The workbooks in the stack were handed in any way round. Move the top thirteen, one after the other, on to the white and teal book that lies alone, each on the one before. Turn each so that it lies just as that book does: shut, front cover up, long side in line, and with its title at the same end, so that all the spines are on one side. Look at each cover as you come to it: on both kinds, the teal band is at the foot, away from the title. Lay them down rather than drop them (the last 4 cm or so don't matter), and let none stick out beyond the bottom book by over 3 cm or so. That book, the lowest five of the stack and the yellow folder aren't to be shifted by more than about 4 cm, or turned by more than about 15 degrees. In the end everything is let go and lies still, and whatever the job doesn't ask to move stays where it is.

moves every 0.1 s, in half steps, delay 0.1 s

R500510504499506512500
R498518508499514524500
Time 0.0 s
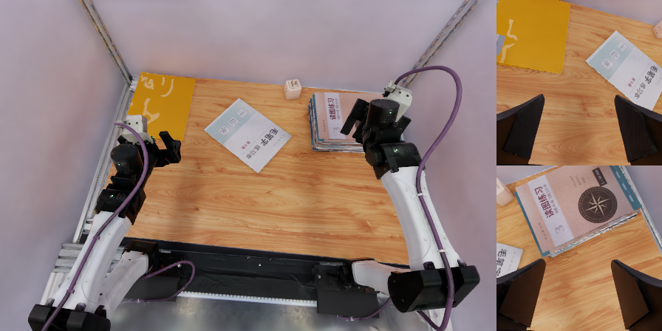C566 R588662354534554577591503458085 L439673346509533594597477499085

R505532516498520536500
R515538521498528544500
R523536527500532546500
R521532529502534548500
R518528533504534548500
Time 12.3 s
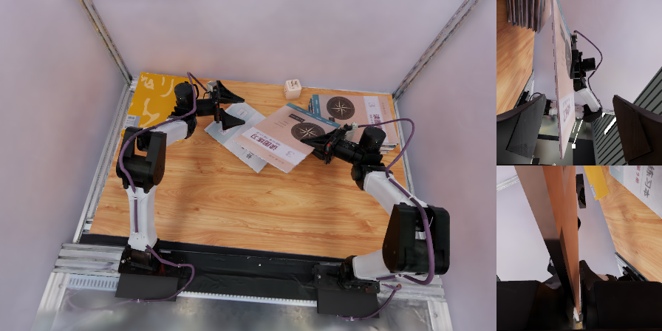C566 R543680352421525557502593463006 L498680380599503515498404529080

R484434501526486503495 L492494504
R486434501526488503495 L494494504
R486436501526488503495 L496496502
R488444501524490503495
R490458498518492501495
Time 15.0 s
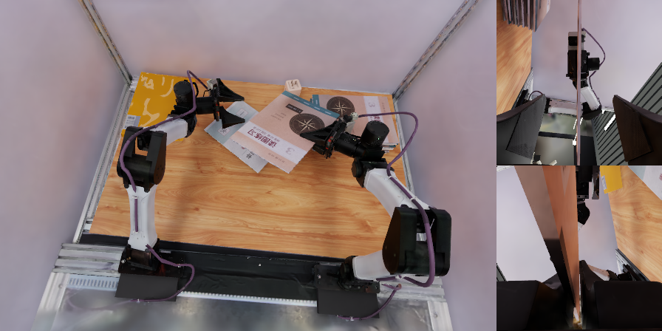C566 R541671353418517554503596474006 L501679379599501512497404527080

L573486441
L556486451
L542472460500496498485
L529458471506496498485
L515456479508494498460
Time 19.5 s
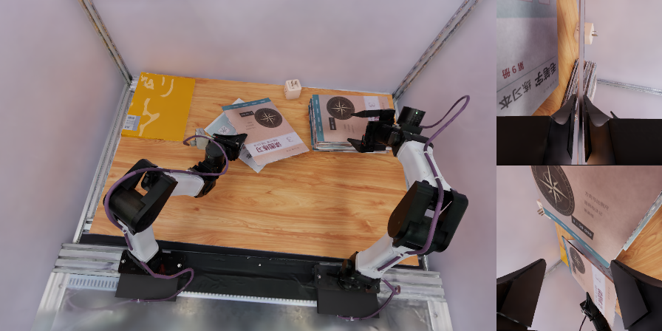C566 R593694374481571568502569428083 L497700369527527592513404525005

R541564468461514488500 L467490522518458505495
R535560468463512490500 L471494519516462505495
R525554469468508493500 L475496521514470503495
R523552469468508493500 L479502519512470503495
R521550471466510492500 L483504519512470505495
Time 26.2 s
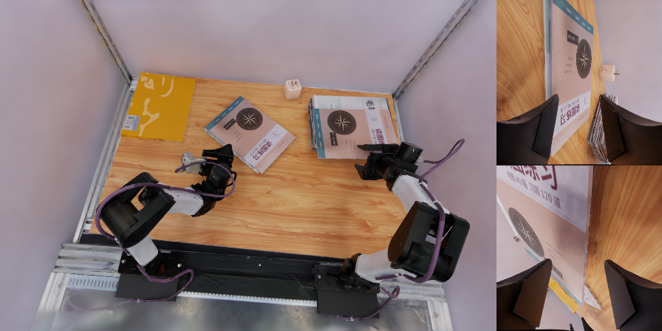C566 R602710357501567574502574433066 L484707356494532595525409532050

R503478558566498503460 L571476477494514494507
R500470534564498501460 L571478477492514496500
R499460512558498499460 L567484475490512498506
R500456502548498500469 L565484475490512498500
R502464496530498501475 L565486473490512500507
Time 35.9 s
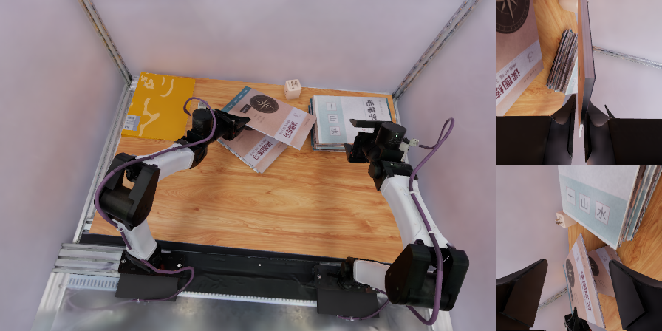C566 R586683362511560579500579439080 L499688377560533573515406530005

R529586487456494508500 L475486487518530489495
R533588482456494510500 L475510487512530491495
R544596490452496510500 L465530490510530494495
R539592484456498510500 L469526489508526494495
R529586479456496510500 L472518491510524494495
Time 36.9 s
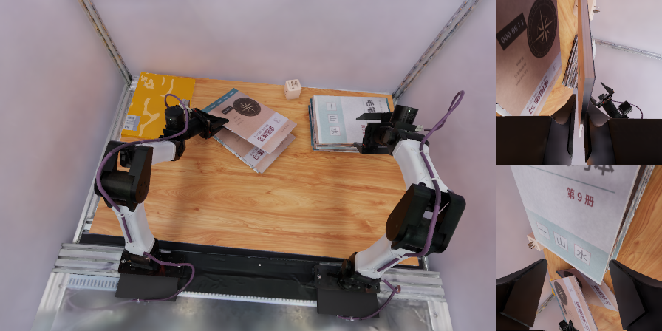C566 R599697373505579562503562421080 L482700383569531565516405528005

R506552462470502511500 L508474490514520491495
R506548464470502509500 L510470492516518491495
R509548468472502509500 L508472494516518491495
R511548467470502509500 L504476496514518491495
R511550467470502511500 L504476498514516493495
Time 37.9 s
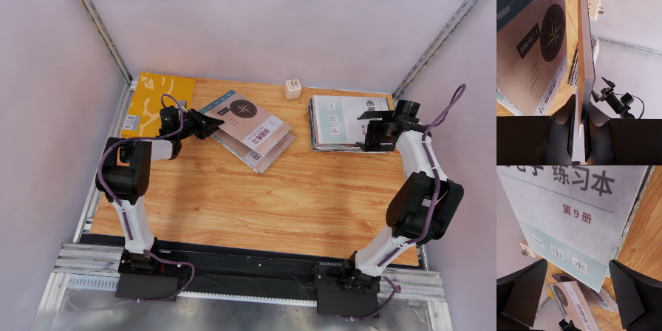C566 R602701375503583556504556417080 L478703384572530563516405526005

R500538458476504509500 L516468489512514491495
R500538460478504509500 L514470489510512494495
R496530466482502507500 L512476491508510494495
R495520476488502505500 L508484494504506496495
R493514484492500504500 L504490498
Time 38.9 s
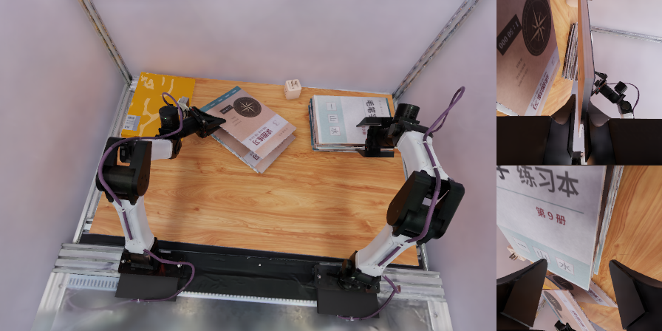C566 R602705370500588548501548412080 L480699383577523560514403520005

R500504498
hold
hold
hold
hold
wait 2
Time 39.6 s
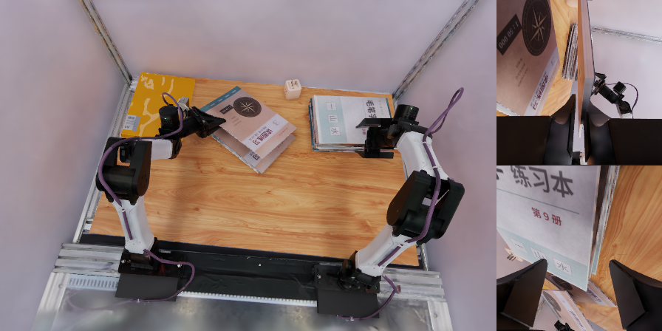C566 R602706369500588547501547412080 L480699383577524560514403520005

hold
hold
hold
hold
hold
hold
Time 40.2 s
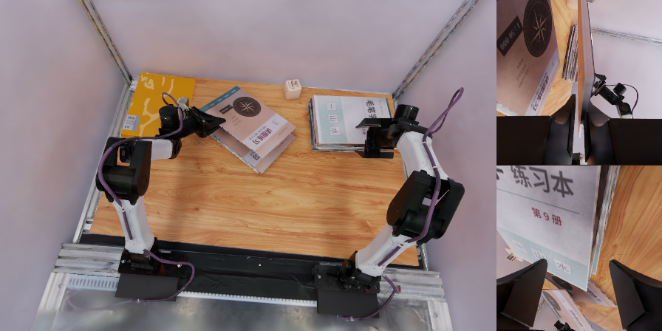C566 R602706369500588547501547412080 L480700383576524560514403521005

hold
hold
R500526502 L504520500496502504495
R498554502 L508540500490502508495
R498568502 L510560502488502511495
R498568504 L508578504489500513495
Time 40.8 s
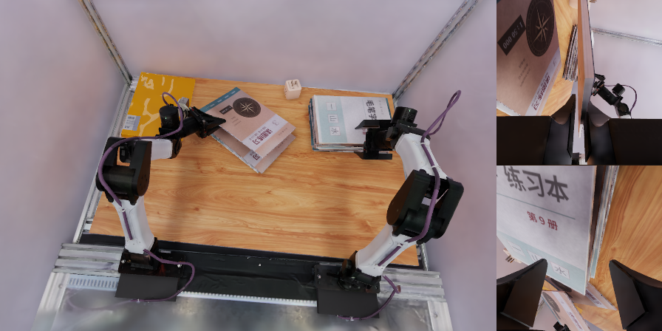C566 R601712368500589546500546411080 L480701383576526560515404523005

R500554504 L506594498487502513495
R502546500 L502600490487502513495
R499564474 L499586488483502515514
R500580450494502498500 L500572490481502519513
R498578420486502497500 L502568490475502521526
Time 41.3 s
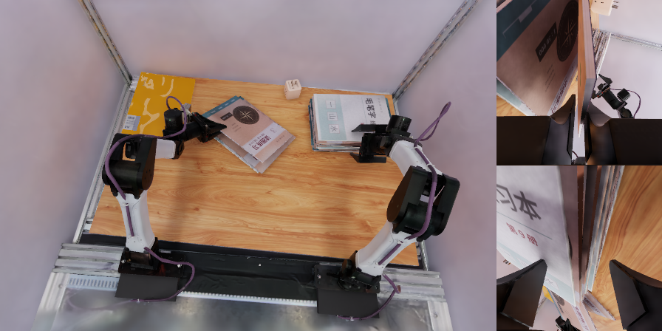C566 R601716371498583555501555417081 L480711384574533558520406528011

R500572400478502497500 L504572490471502525515
R498570376470504499500 L501564482467504526522
R498568360464502500500 L499554474465504528513
R496562356462502502500 L482552455471504521509
R492556358460500502500 L467548437479504517500
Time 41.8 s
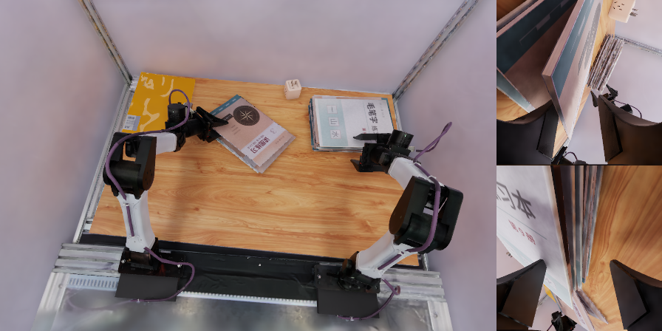C566 R602717364500578563501563422082 L480714385570547554529412539043

R491530380462500502500 L461534432484504511500
R488502404462500502500 L463520430490504508500
R487478425464498502500 L459508440494502506500
R489456442470498499500 L463506440496504504500
R495448472492498498500 L463486436502506496500
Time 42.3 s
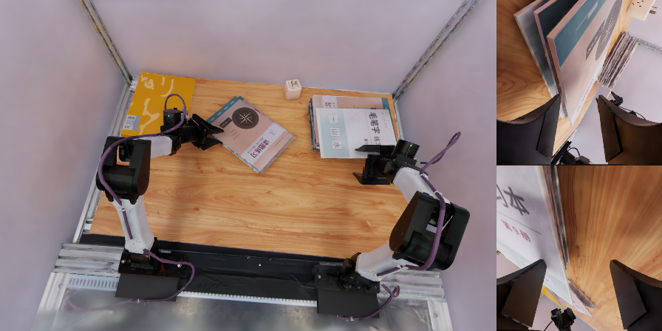C566 R601715350498585552499552415081 L474716377567553552533416543043

R500440502516500495500 L461468430509506488500
R503444516526500495500 L467470435511506487500
R505462532538500494492 L488474458512500489500
R502476546546500496492 L511482479510494494500
R503482562556500497488 L537492476504488494507
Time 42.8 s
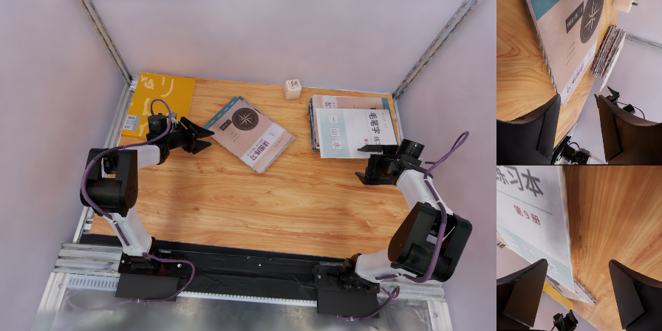C566 R601712350499580560500560420074 L468708371568544558527411536043

R503474576564500497493 L551496472500484494507
R506464588568500497490 L568490465498482496509
R506464590568500497494 L573482469500480498505
R505460572556500497500 L547490478498482500500
R502454552556498497460 L545492478498480500500
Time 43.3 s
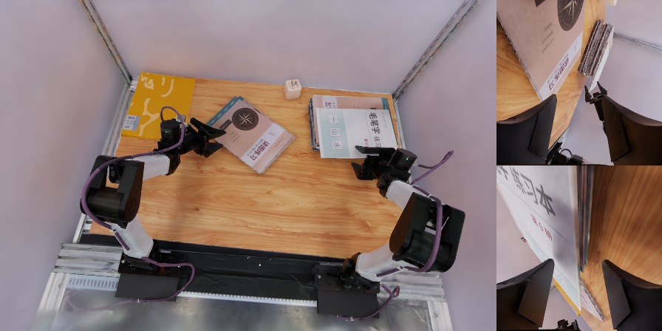C566 R601714359500562578499578438063 L481702367567540562523409534054

R500450536556498495460 L545500478496480500500
R497456524548498496460 L535512476494482502500
R501462514538498496474 L549506472496484502507
R500460510532500499477 L549502474496482502507
R500478502520500499482 L535508478496482504505
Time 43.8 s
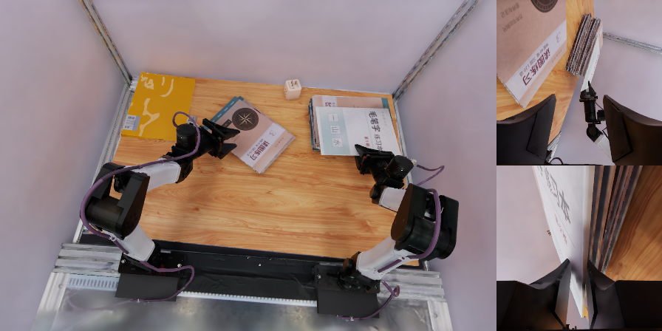C566 R602707365500535594501594465013 L493696364563537568518407533060

R498500492506500502488 L545504474496484504500
R497516488494500502491 L545502478498480504500
R497528484488500503494 L533508482496482504500
R497518486484500501495 L543500480498484504507
R497504486484500501495 L545490486498482504507
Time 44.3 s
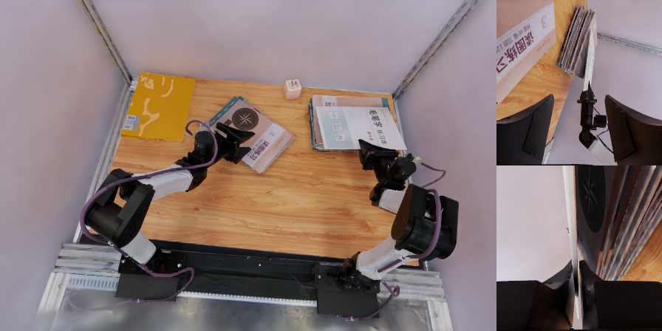C566 R602702365500527596501596473006 L506692358561535571515407533062

R497502488484502501495 L536492494500482504506
R498484494486500501495 L548486488500482504500
R498470504488502501495 L549488486500482506500
R500470508488502501495 L536496492498482506500
R490466504492512500495 L546494488498482506507
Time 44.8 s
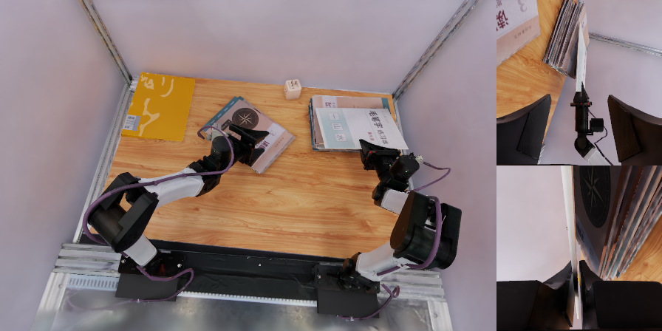C566 R602699364500532595501595468005 L518685354558531576511405530068

R478464499494522500495 L544502490498480508507
R480466499496524500496 L536512492496482510505
R462460492500524498496 L544516488496484510500
R449458486502524498496 L544528490495482512500
R447456486506522498496 L540538494493482514500
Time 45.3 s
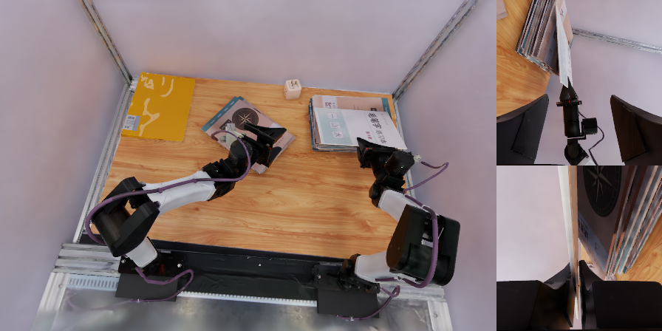C566 R597696363508535593498594465005 L527676352555525580505404527074

R439446487508522496496 L546536490495484514506
R441438489512522493496 L540534492497482514506
R452434492514524493496 L532538497497482514500
R448424492518522495496 L530540495497482514500
R452416494522522495496 L524544497497484514500
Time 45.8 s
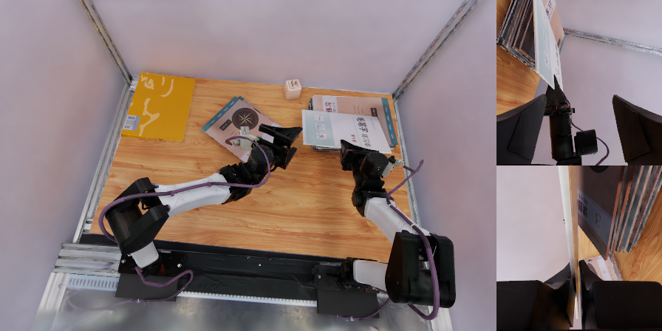C566 R580693359514538591499592461005 L538670348551522583501403524079

R454410496524522497496 L522544499497484514500
R470412499524518499496 L514548501495486516500
R478414503526518501496 L512550499495486516500
R482414507526518501496 L510552500495488516500
R478410509528516501496 L510554498497488516500
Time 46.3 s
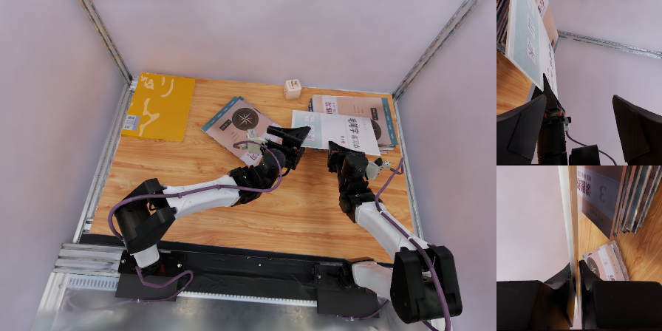C566 R572691356520538590501592461005 L543667348546520586498403523079

R474406511528512503496 L510556498495490516500
R481402513530512505496 L508556500495492516500
R493402516530512505496 L504554502495492516500
R493400518530512507496 L504554502495494516500
R489398519530510507496 L504558500495494518500
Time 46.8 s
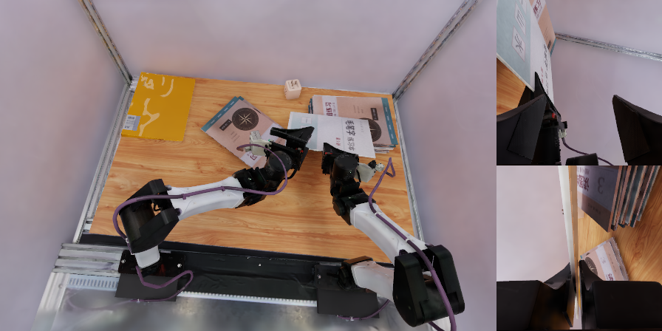C566 R568691355522537590503592461005 L544667347544519588497403522079

R485396519530508507496 L508560498495494518500
R481396517532506507496 L508560496495494518500
R483398517530508507496 L508560498495494518500
R489402517530508507496 L504558498495496518500
R495402518530508509496 L500558502495496518500
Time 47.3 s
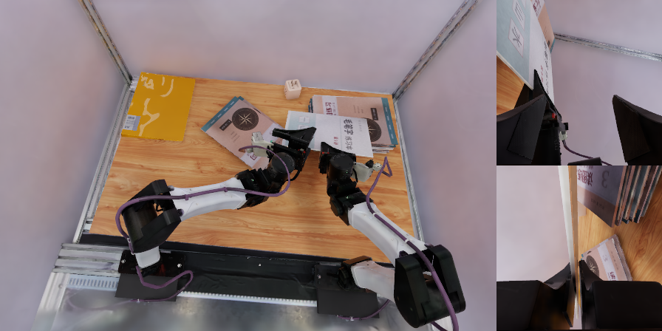C566 R565689355522536590504592462005 L546666346543518588496402522079

R499406518530508509496 L500560502495496518500
R501406518530508509496 L500560502495496518500
R501406518530508509496 L500560502495496518500
R501406518528508509496 L500554500495496516500
R499410518528508509496 L498538498497498512500
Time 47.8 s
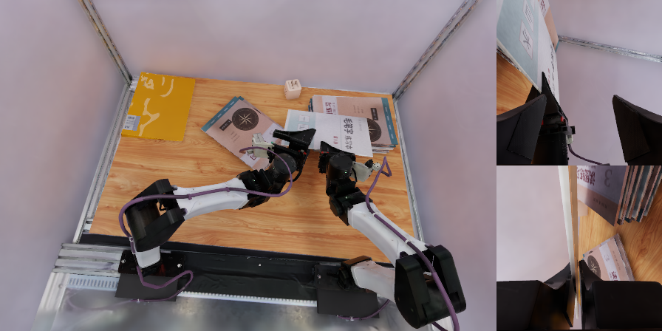C566 R565686355523534591503594465005 L546672347541522588501403524079

R497430514522504507496 L498516498498498506500
R496464508514502503496 L496504498
R498496502
R498512498
R498516498
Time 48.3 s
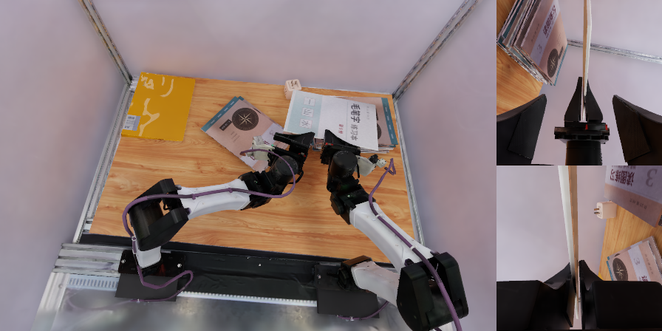C566 R565675358525523594499597477005 L546674347540524589503403524079

R498516498494498498496
R498516498
R498516498
R498516498
R498516498
R498516498
R498516498
R498514498
R498510498
R498506498
R498504498 L500496500
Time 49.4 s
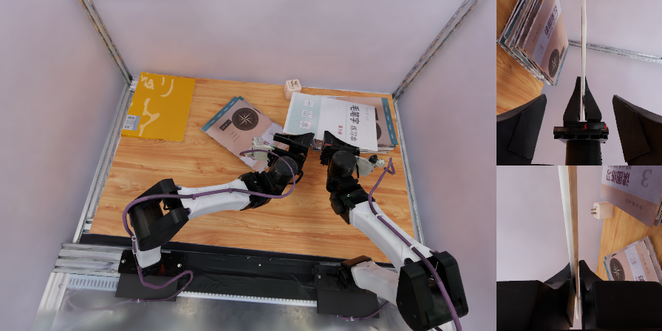C566 R565677358525525594499597474005 L546675346540524589503403525079

L500494500
L500494500
L500494500
L500496500
L507500526498500498500
L514506551494500496500
L521510575494500496500
L526518589494500496500
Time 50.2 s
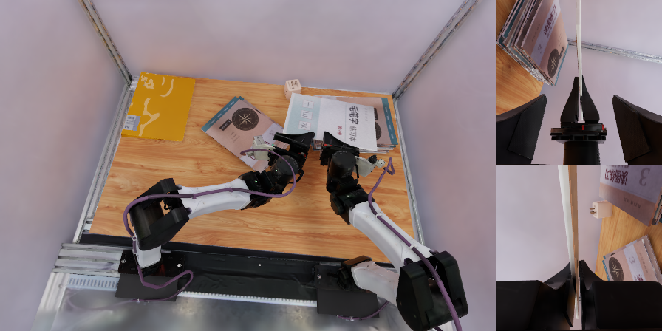C566 R565677357525525594499597474005 L547673350540523589502403525079

L519528575494500500485
L516528553494502502485
L513516527496504500460
L513506517498504500460
L507504516498502500460
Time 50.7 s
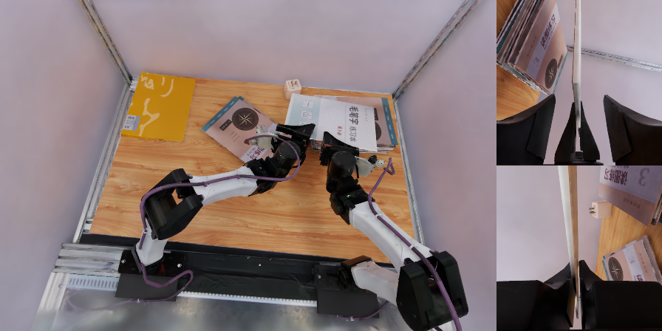C566 R565677357525525594499597474005 L549677358540525588502404526034

L505502518498500500466
L505502518498500500476
L505502518498500500490
L503504516
L501504514
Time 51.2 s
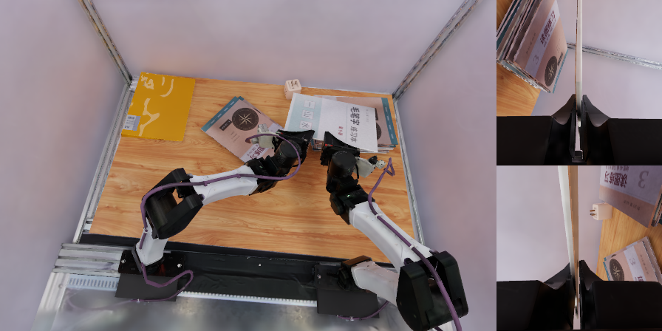C566 R565677357526525593498597474005 L550677358542525587502404527005

R494498500 L499504512
R494498496500496500521 L497504512
R490496492500496500521 L495504512
R482490465500494500538 L494504510
R481486437500498500522 L498490504
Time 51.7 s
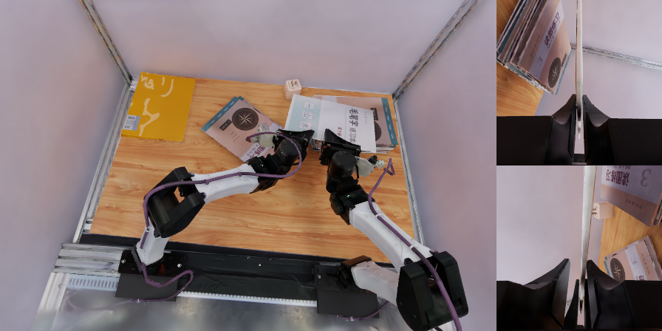C566 R564677357525525594499597475027 L550679360541528587504404529005

R489484434500500500514 L502480498504498494496
R497490426496506498516 L492466498508510492496
R503502424490510496515 L480462499508520490496
R507534438482512493511 L480460499508522490496
R520560465468506491500 L454458504509522488496
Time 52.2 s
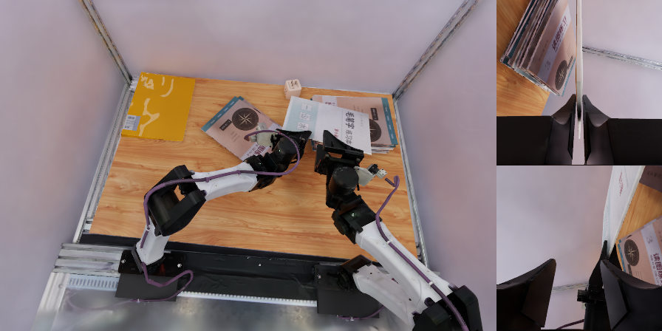C566 R556664343517516597496599485059 L547685362542532585510405531005

R534582496457500488500 L442438507511522483496
R534592508451492488500 L434426503513524479496
R541576520452490492508 L428418509517524479496
R545558526454488498508 L428420511519526477496
R551548530456490498506 L434428507519528479496
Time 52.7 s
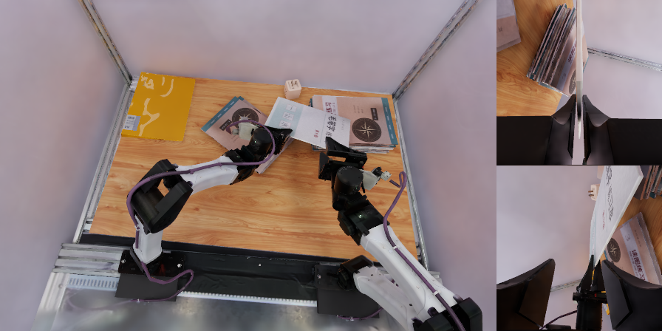C566 R563672345516531594498595469066 L531687367547535581513406532005

R553554528456488498506 L436436503517530481496
R551562526454486498505 L438442499517530483496
R549566524454486500500 L442442495517530483496
R551568524454488502505 L440442497519530483496
R551568522454488502505 L440444497519532483496
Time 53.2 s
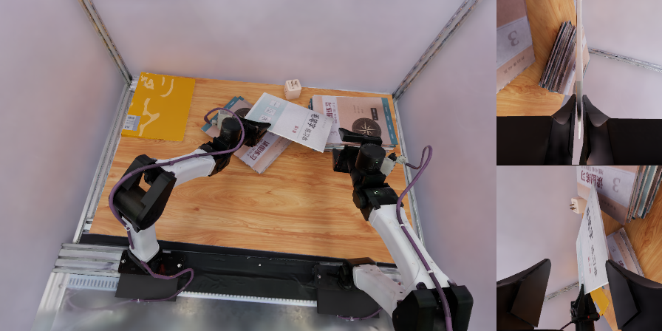C566 R575678353513548587498587451072 L515690373554535576514407533005

R553568520456488502500 L440446497521532483496
R555570518456488502505 L440452497521532485496
R553574514456490504505 L442458495521532485496
R553576514454490504500 L444468493521532487496
R536560502462492504500 L467470483520528489496
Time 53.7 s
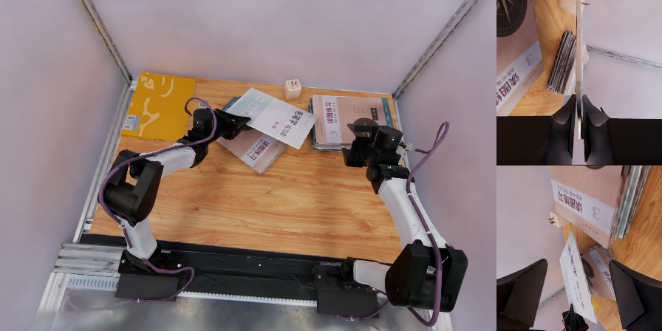C566 R585687360510563577499578437080 L500690379561532573514406530005

R538564500462492506500 L469488483516528491496
R542568498460494506500 L467508485512528493496
R552574504458494506500 L460522490508530494496
R544568498462496506500 L467522489506524496496
R534562490464496508500 L472516491508522496496
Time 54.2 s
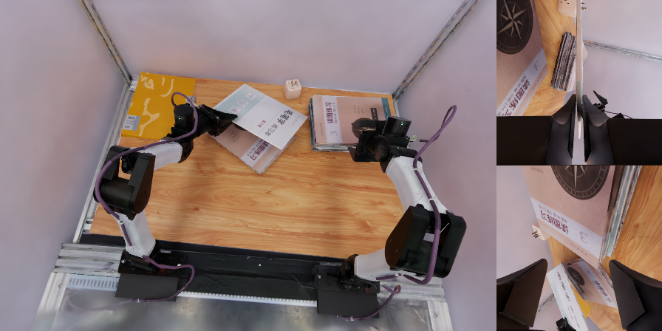C566 R593695366506574567500567426080 L488693382567529569514404526005

R528550489466496508500 L485500489512524493496
R528544493468496507500 L491494488512526493496
R530544489468498505500 L495492488512524493496
R523544481470498505500 L494484494512520493496
R515536475472500505500 L500476492514518493496
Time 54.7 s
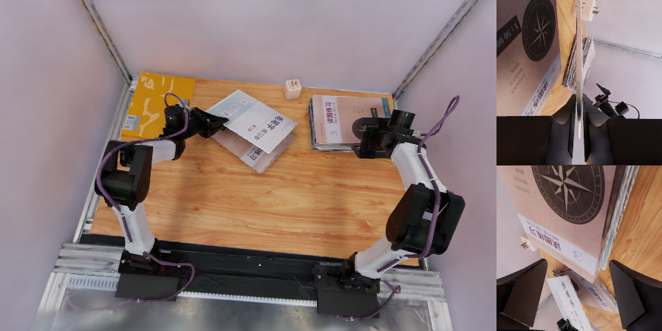C566 R598702370503581559502559419080 L481700384569530565516405528005

R515530477476500507500 L506474492514518493496
R517528479476502507500 L506476492512518493496
R519530483476502507500 L504480494512518493496
R519532483476502505500 L500480496512516493496
R517532481476502505500 L500482496510516494496
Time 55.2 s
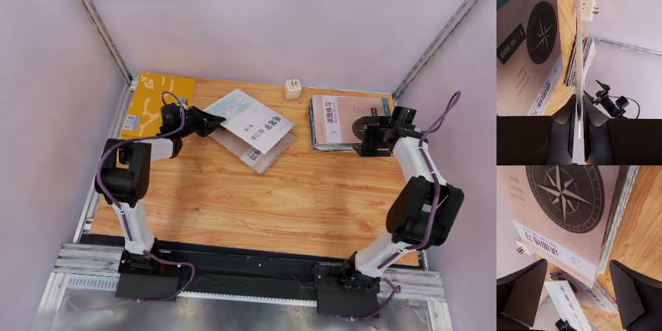C566 R600703372502583556502556417080 L479700385571529564516405526005

R515528475478502505500 L506480492510514494496
R513524473480502505500 L512476489510514494496
R511522471482502505500 L513474485510514494496
R511522471482502505500 L513474485510514494496
R509520474482504505500 L513474485510514494496
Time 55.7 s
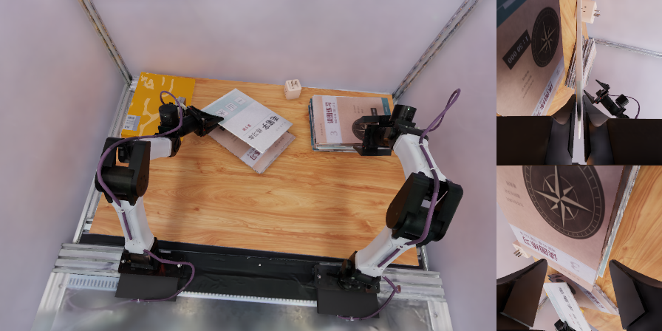C566 R600704372502584554503554416080 L478701386571529564516405526005

R509520474482504507500 L513474485510514494496
R507520474484504505500 L513476487510512494496
R503518476486502505500 L510482490506510496496
R497512480490500504500 L506488494504506496496
R495508488492500502500 L504494496
